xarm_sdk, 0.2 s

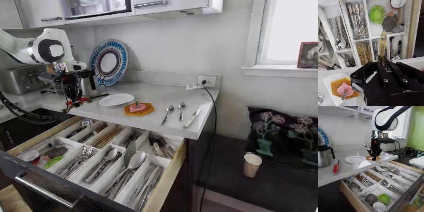R 474 215 96, 3 3 -100, -3 100 3, 12. Camera 99 -603 399, 72 57 -39, 60 -80 -6
arm.set_servo_cartesian([473.9, 215.1, 95.7, 178.4, 1.9, -178.3])
arm.set_gripper_position(115)

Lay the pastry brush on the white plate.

arm.set_servo_cartesian([573.4, 218.2, 102.0, 179.9, 2.5, -189.8])
arm.set_gripper_position(0)
